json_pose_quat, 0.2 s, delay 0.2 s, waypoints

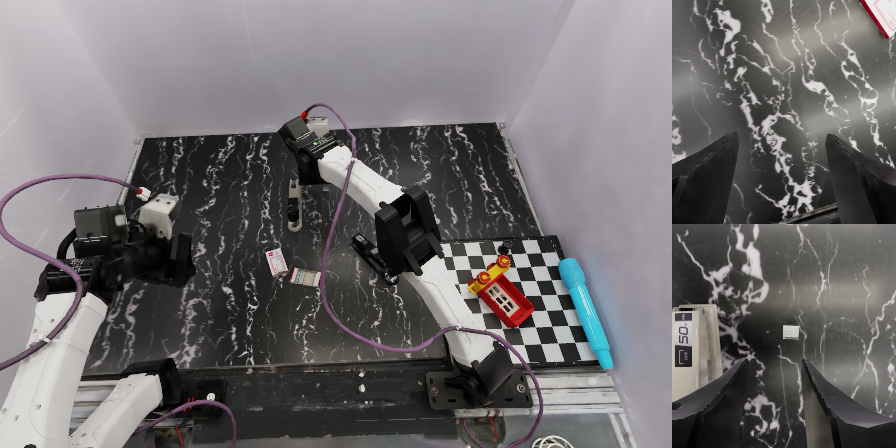R 513 8 73, 65 -4 -76, -2 -100 3, 35. L 226 284 167, 62 -22 -75, -32 -95 1, 62. Camera -129 -37 835, 55 0 -84, -3 -100 -2
{"right": {"position": [0.513, 0.008, 0.073], "rotation": [0.018, 0.939, -0.005, 0.344], "gripper": 0.035}, "left": {"position": [0.226, 0.284, 0.167], "rotation": [0.061, 0.924, -0.151, 0.347], "gripper": 0.062}}

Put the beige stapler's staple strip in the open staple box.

{"right": {"position": [0.521, -0.003, 0.069], "rotation": [0.015, 0.933, -0.022, 0.359], "gripper": 0.034}, "left": {"position": [0.226, 0.283, 0.167], "rotation": [0.058, 0.925, -0.147, 0.346]}}
